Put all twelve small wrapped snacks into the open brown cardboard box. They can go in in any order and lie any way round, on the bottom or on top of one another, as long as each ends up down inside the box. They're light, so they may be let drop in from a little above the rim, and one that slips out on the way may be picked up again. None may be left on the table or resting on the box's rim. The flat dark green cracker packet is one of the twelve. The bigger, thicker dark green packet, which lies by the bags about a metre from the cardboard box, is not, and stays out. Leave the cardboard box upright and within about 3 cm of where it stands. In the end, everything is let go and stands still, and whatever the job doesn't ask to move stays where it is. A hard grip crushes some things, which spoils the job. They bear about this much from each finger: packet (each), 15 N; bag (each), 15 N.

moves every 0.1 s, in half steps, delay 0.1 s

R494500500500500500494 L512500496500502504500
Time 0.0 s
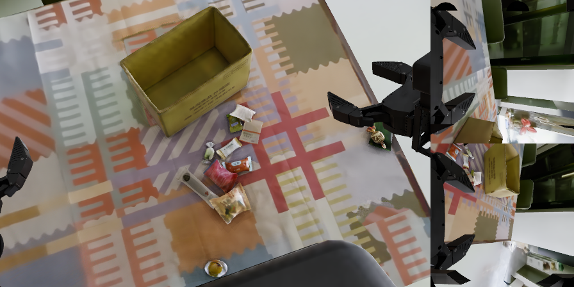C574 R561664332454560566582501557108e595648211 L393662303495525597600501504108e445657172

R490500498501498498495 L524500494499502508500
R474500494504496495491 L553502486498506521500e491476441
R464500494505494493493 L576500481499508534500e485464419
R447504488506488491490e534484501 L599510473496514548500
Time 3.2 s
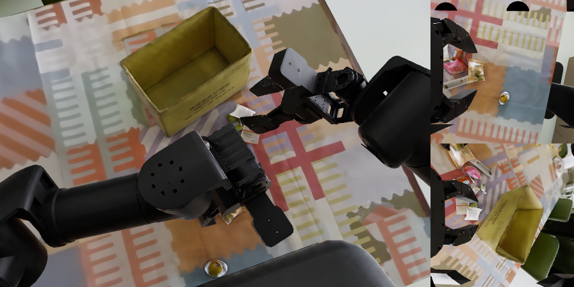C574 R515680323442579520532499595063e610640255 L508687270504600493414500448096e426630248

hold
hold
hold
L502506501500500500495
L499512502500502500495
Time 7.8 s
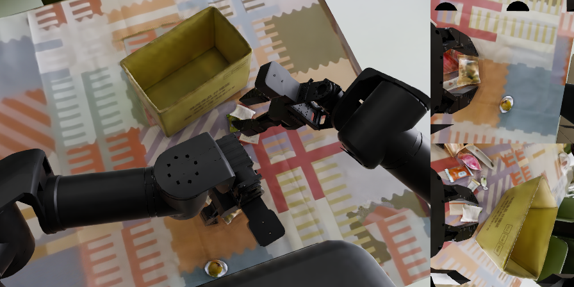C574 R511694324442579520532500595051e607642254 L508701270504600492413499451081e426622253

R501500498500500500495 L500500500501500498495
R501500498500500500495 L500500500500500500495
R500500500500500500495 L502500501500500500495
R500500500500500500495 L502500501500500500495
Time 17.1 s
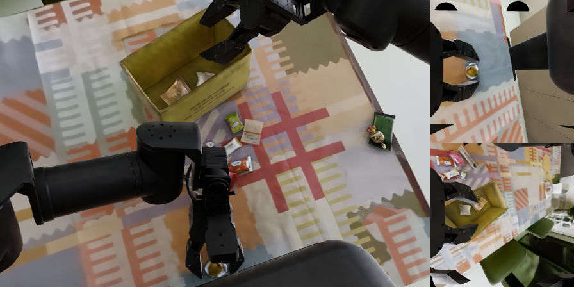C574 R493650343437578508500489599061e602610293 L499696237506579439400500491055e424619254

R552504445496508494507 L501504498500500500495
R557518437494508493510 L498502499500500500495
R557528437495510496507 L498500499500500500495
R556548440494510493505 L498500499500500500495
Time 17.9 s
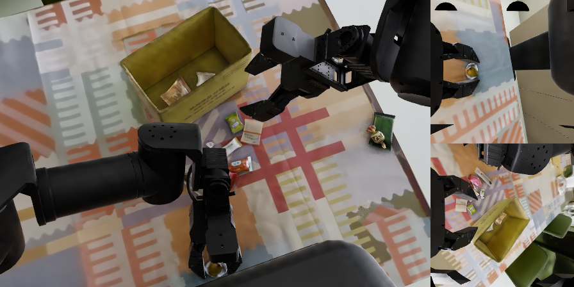C574 R513664322445583512514495599075e619612279 L499697237506579439400500491046e425620254

R528588462491510494500 L500500500500500500508
R523582470491510494500
R517576479493510495500
R508562484495508496500 L500498500
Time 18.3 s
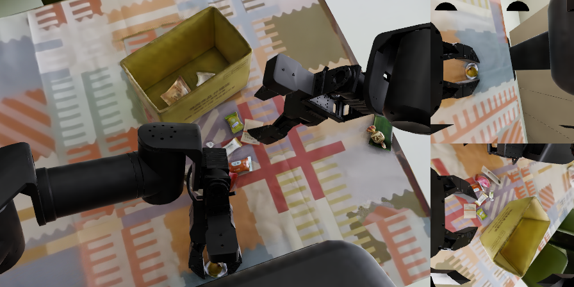C574 R518680317450585513522498598075e622615272 L499697237506579439400500491046e424620254

R506550485494506498500 L500496500
R502532490 L500478500
R502522494 L500460500
R499510497e496512494 L501458503
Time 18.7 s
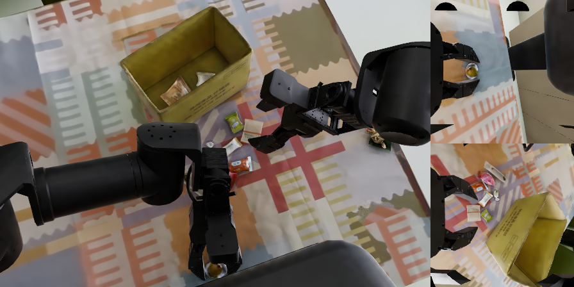C574 R520689315452586513525500597075e621618270 L499694236506579438400500491046e424619254

R500504496e496512494 L499464502
R497500497 L499480502
L499492502
hold
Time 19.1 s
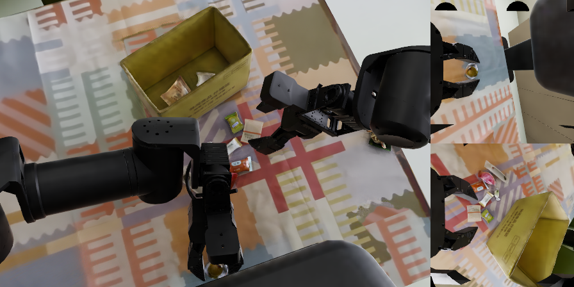C574 R520690314452587513525500597075e621619269 L499689237506579439400500491046e422616255

hold
R498504499500498500495
R500510500500494500495
R502512501500494500495
R503514503501494498500
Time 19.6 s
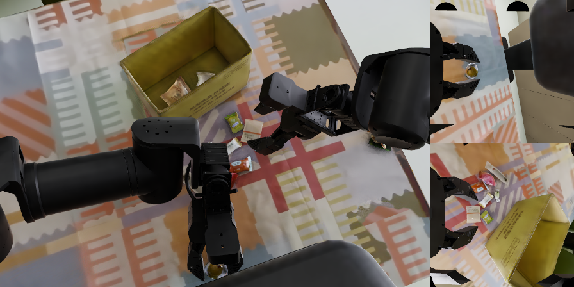C574 R519691314451586511523500597071e621619269 L499688237506579439400500491046e422616255

R499514502501492498500
R499512502500492500500
R501512503
R501514503
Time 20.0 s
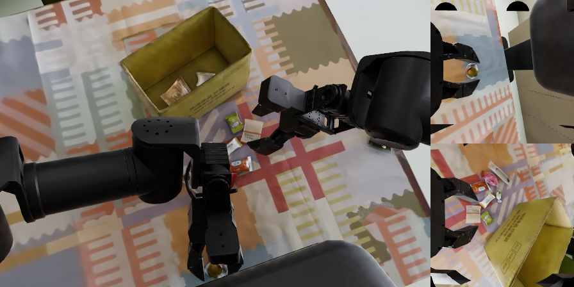C574 R519694314450586509518500598069e621619270 L499688237506579439400500491046e422616255

R497514501
R495512502
R495512502
R496512500
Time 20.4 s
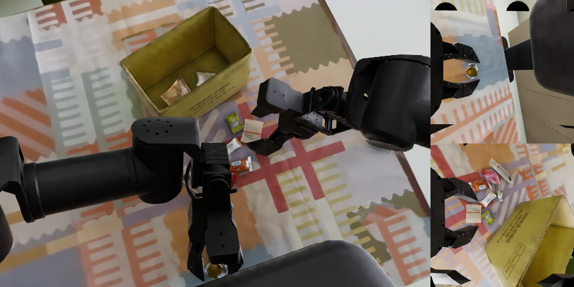C574 R519697314451587509518500598069e621620270 L499688237506579439400500491046e422616255

R496510499
R499510502
R499510502
R500510500
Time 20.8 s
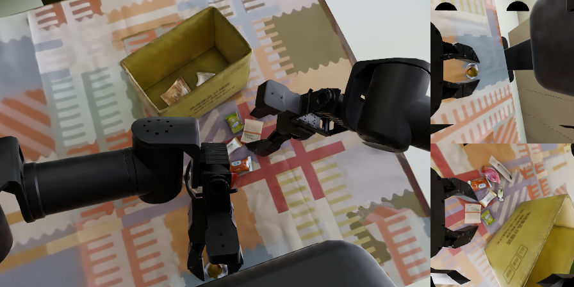C574 R518699315451587509518500598069e620621270 L499688237506579439400500491046e422616255

R498508499
R500500500
R500500500
hold
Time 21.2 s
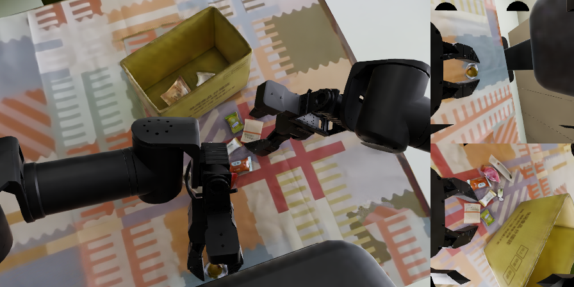C574 R518699315450586509518500598069e620621270 L499688237506579439400500491046e422616255

hold
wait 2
R503496499 L499488502
R505490498500498500500 L499476504
R504492500502498501495 L494450526506496502500
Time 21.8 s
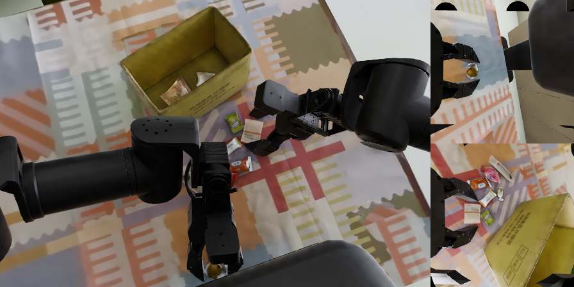C574 R518699315451587509517500598069e620621270 L499687237506579439400500491046e421614255

R502498501502500501495 L491432544509494504500
R501502498500500500495 L484422578518490503500
R500500500500500500495 L478422599522486504500
R500500500500500500495 L473430616524482505500
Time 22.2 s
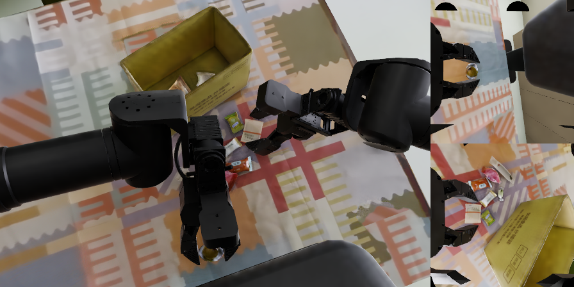C574 R518698315450586509517500599064e620620270 L496673248507583445401498485046e418605256

R500500500500500500495 L475442623526480504500e486428507
R500500500500500500495 L471452628528478505500e490434504
R500500500500500500495 L470458630528478505500
R500500500500500500495 L469466632529476503500
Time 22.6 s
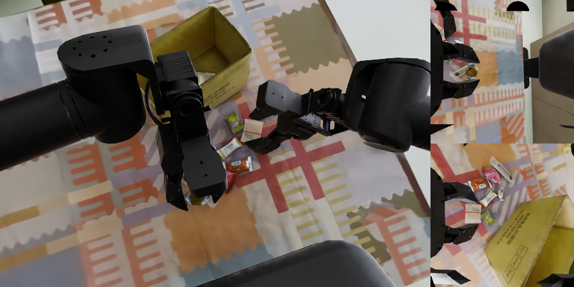C574 R518698315450586509517500599059e620620270 L491661273510592463404499471046e415593257

R500500500500500500495 L469470632529476503500
R500500500500500500495 L469474634526476500500
R500500500500500500495 L470478635525476497500
R500496500500500500508 L470484635522478498500
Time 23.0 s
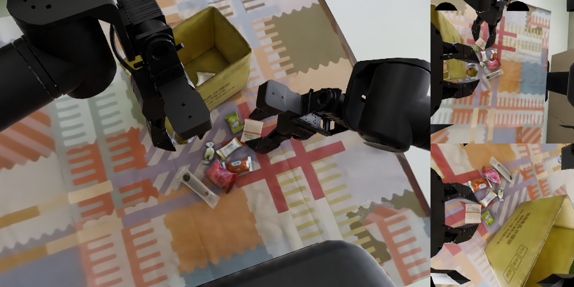C574 R518698315450586509517500599057e620620270 L484656300514598484411505455046e415587258

R500494500 L471486633522480498500
R500476500 L475492617516484498500
R499460502 L475494600512488498500
R500456506 L485500570507492498500
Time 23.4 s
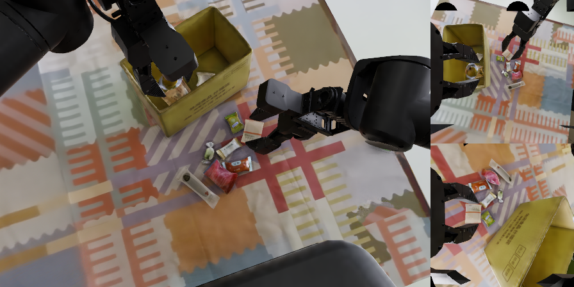C574 R519696314451587508517501599057e621619270 L478653325516599499417513446046e421586262

R500462504 L489502543505494498500
R500480504 L497502518
R499492504 L500502506
hold
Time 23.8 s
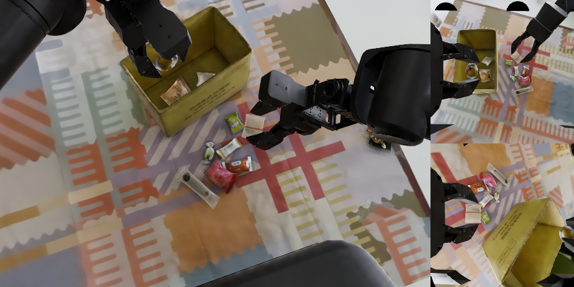C574 R518690315450586509517500599057e621618271 L476653332517599502419515443046e426587264

hold
hold
hold
hold
hold
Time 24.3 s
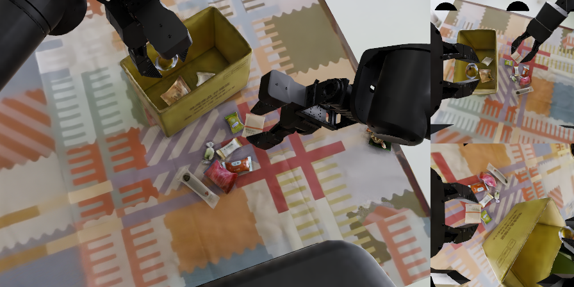C574 R518690315450586509517500599057e621618271 L477653333517598503419516443046e426587264

hold
R500490500 L500500500500500500518
R500480500 L499500497500500500518
R497454507504498501500 L486498481497498501514
R496434511504496501500 L472496467496496500505
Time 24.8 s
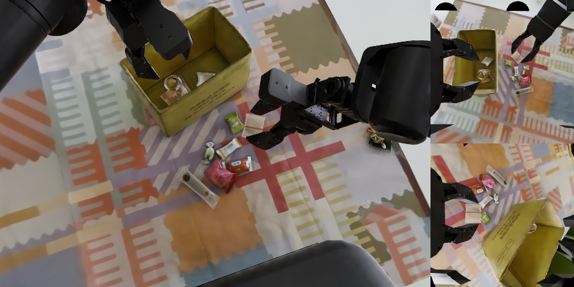C574 R518687314450586508517500599057e621617272 L476653332517598502419516443060e425587263

R487408521507492505500 L473500431495494502500
R479392531508490507500 L481506400492492503500
R470388544509488510500 L516522379490492503500
R462388552511488511500 L541534374490490503500
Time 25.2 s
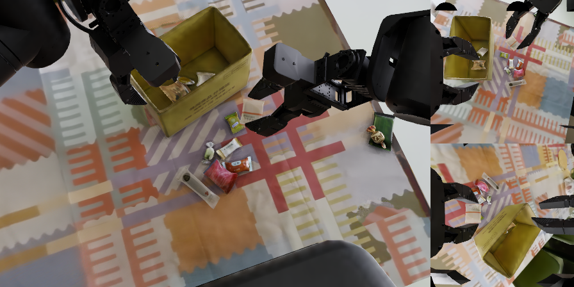C574 R515669317447584507510498599057e620613277 L472654318516599499423512437063e412586256

R448404567511490511500 L565552379490492503495
R435420577511488511500 L572564393490490503495e498544495
R428456583509488510500 L580580411488490502495e523558513
R424482588509490510500 L588588425487490501500
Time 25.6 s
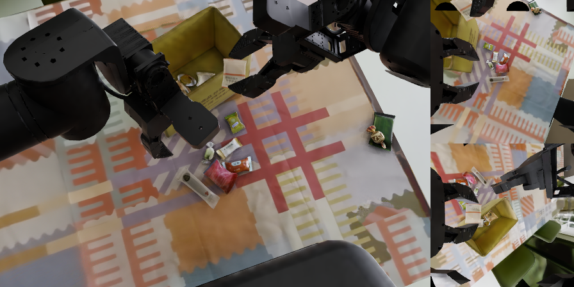C574 R504652331440580507501492600057e612610286 L485665297514599495430506429059e408591252

R436508569506494507500 L573586451490492503500
R448518555503496503500 L559580470492492503500
R466518536 L537556487495494502500
R478512523 L520536493495496502500
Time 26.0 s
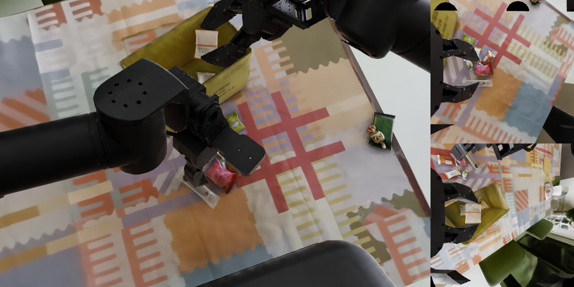C574 R492653344436577508497488599057e602612293 L499681288513599490434501425058e417601257

R489506511 L506516500
R497502503 L501506498e503512499
Le497510497
hold
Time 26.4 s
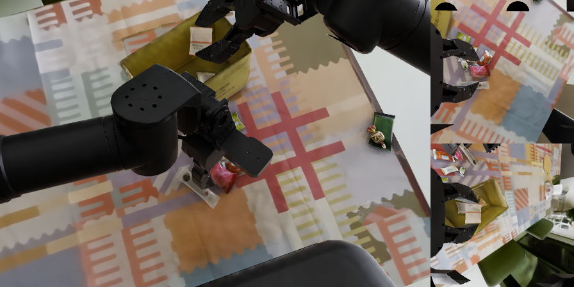C574 R490654346436577507497488599057e600612294 L501684288513599489435500424058e419603258

hold
hold
hold
hold
hold
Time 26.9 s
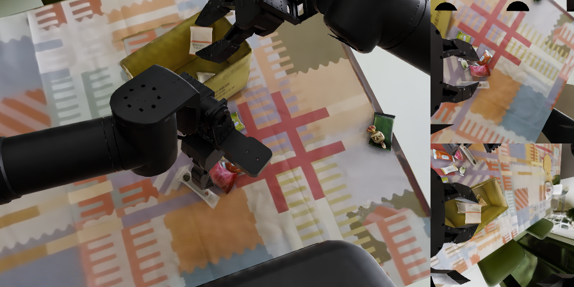C574 R490654346436577508497488599057e600612294 L501685288513599489435500424058e419604258

hold
R500500500502498501518 L503516499500500500495
R502500501502498501518 L507532498500500500495
R515504495503496497514 L508542497500500500495
R523504490507492494506 L506544496500502500495
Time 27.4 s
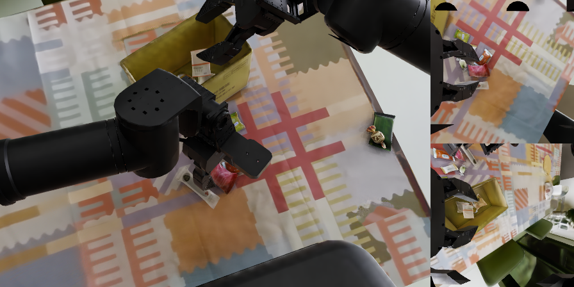C574 R490653346436577508496487599071e601612293 L501688288513599489435500424054e420606258

R541502484512484492495 L503532497500502500495
R553502480515478489495 L501520498500500500495
R572506477521472485495 L502508501501500498495
R581510470524466482495 L502504501501500498495
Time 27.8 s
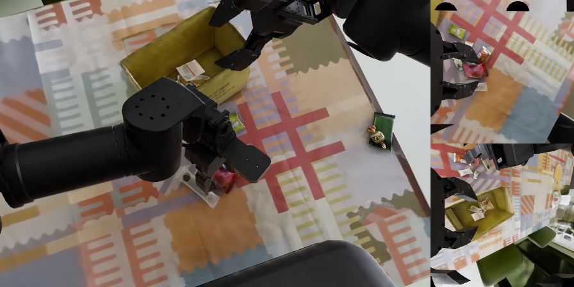C574 R499654343440580507482478596070e609607290 L502694287513599489435499424048e421608258

R590514467523462479495 L502502501500500500495
R591518465521462480495 L502502501500500500495e501512496
R592520468519462480495 L502502501500500500495e501514496
R593522466519460480495 L502502501500500500495
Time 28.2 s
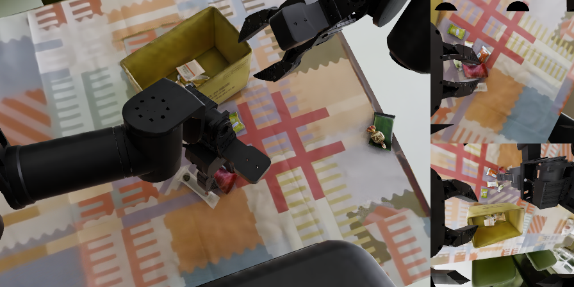C574 R516656337450586506454467582065e621598282 L502694287513599489435500424042e421609257

R590524467518460481495 L499500502500500500495
R593526466516462481495 L500500500500500500495
R592528468514462480495 L500500500500500500495
R592530468513460479495 L500500500500500500495
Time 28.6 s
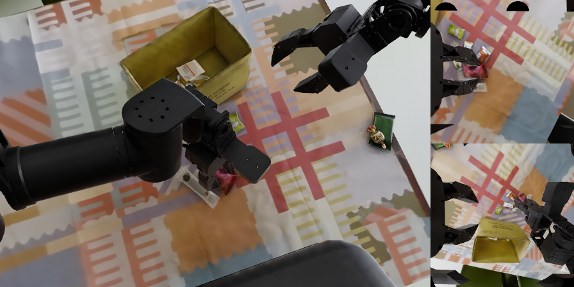C574 R534660330460592505427465559059e630589274 L502694287513598489435500424036e421610257

R590532469512458481495 L500500500500500500495
R590532469512458481495 L500500500500500500495
R590532469510458480495 L500500500500500500495
R588534468507458481495 L500500500500500500495
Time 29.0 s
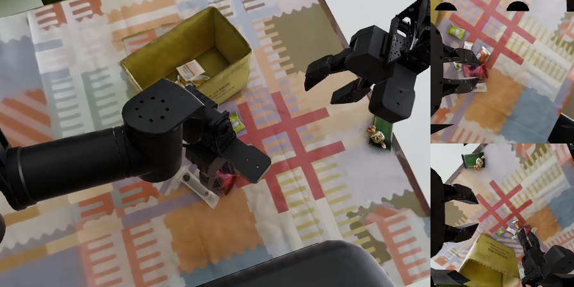C574 R552666323472596504409472530053e633583269 L502694287513598489435500424032e421610257

R585536469507458481495 L500502500500500500495
R585538469506458481495 L500502500500500500495
R581540470503456482495 L500500500500500500508
R581544470502456484500
